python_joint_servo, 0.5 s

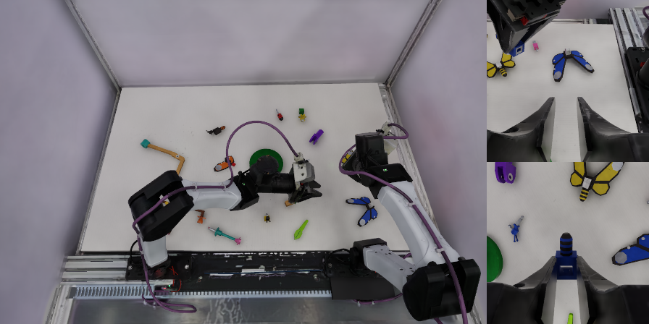R joints 8 59 46 -38 15 42, 270 -290 148, 63 -17 -76, -54 -80 -27, 20. L joints -60 106 57 40 29 4, 190 -178 166, 1 -99 -13, -100 -1 1, 22. Camera -150 17 968, 48 2 -88, -1 -100 -3
right.servo_j([0.132, 1.033, 0.805, -0.666, 0.267, 0.734])
right.gripper.move(0.020)
left.servo_j([-1.046, 1.848, 0.995, 0.699, 0.510, 0.075])
left.gripper.move(0.022)

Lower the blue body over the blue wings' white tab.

right.servo_j([-0.153, 1.106, 0.844, -0.928, 0.262, 0.866])
right.gripper.move(0.000)
left.servo_j([-1.047, 1.853, 1.008, 0.702, 0.510, 0.075])
left.gripper.move(0.021)
